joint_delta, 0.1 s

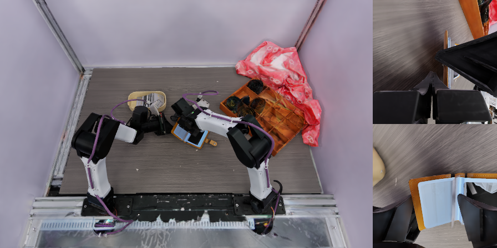R joints 43 115 78 -25 20 73, 362 -8 34, 55 5 -83, -47 -81 -36, 83. L joints -22 114 45 37 37 -37, 345 39 19, 40 -81 -43, -30 -56 77, 0. Camera -158 -29 966, 49 1 -87, -1 -100 -2

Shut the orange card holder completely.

R497462536436497500501 L504495499502486502500
